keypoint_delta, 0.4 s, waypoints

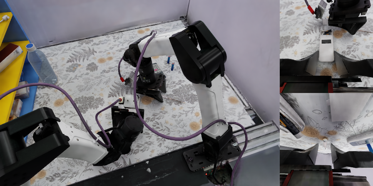R 85 687 469, 22 97 -9, 34 1 94, 46. L -40 680 369, 11 37 92, 99 0 -11, 55. Camera 702, 0 82 57, 100 0 0

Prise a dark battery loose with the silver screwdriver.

R491455500498502508495501499 L499499501487502499516502497
